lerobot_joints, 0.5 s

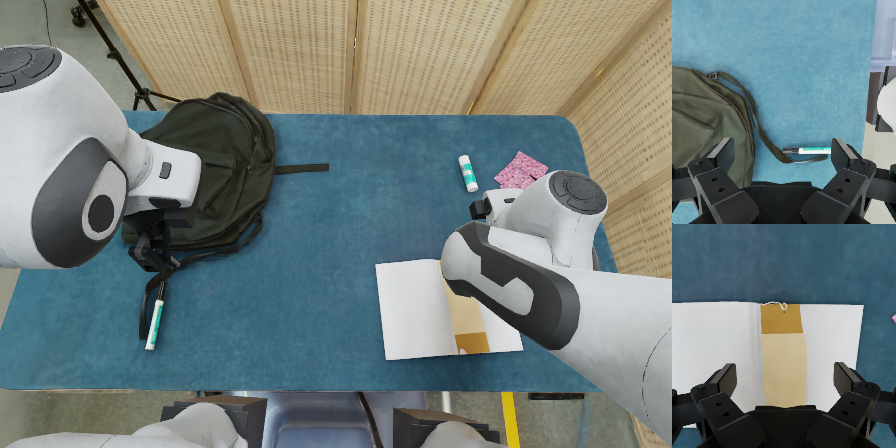R joints -19 -14 17 -163 8 149 -64, 359 -275 120, 0 0 -100, 16 -99 0, 85. L joints 1 -40 1 -154 0 112 45, 324 259 292, -4 -2 -100, -100 -4 4, 85. Camera 132 7 835, 39 1 -92, 7 -100 2
{"right_j1.pos": -19.2, "right_j2.pos": -13.5, "right_j3.pos": 17.0, "right_j4.pos": -162.8, "right_j5.pos": 8.0, "right_j6.pos": 149.4, "right_j7.pos": -63.8, "right_grip.pos": 100, "left_j1.pos": 1.0, "left_j2.pos": -39.6, "left_j3.pos": 1.0, "left_j4.pos": -154.3, "left_j5.pos": -0.5, "left_j6.pos": 112.4, "left_j7.pos": 44.8, "left_grip.pos": 100}

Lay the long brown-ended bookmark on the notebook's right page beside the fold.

{"done": true}
